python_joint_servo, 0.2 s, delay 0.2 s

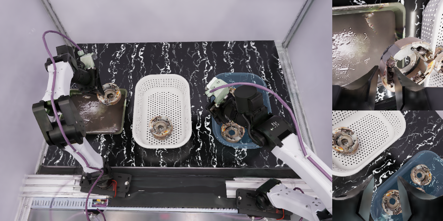R joints 41 62 59 -27 -5 -18, 250 -76 266, 59 64 -49, 80 -56 24, 41. L joints 23 99 82 -59 24 14, 333 384 149, 37 -28 -88, 5 -95 32, 26. Camera -161 -2 973, 47 10 -88, 13 -99 -4
right.servo_j([0.717, 1.075, 1.032, -0.469, -0.095, -0.318])
right.gripper.move(0.041)
left.servo_j([0.405, 1.722, 1.437, -1.032, 0.415, 0.243])
left.gripper.move(0.026)

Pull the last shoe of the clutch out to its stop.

right.servo_j([0.708, 1.077, 1.034, -0.474, -0.100, -0.324])
left.servo_j([0.460, 1.819, 1.340, -0.868, 0.414, 0.233])
left.gripper.move(0.000)
